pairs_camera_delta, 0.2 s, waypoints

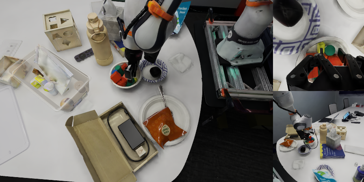R -21 -63 713, -8 69 72, -34 66 -67, 43. Camera 666, 0 -46 -89

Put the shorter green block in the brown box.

position x=-8 y=+7 z=+10 rotation rx=+1.1 ry=-0.7 rz=+0.8 grip=+1
